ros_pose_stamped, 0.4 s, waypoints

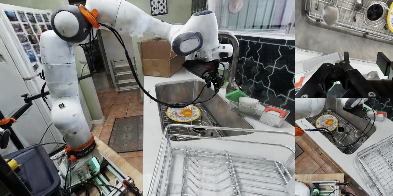R 546 -395 390, 30 -5 -95, 47 88 10, 51. Camera -124 -642 697, 61 66 -44, 69 -72 -12
pose: {position: {x: 0.5465, y: -0.3946, z: 0.3903}, orientation: {x: 0.248, y: 0.956, z: 0.012, w: 0.154}}
gripper: {position: 0.0513}

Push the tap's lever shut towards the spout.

pose: {position: {x: 0.6453, y: -0.4299, z: 0.4480}, orientation: {x: 0.201, y: 0.945, z: 0.016, w: 0.259}}
gripper: {position: 0.0519}
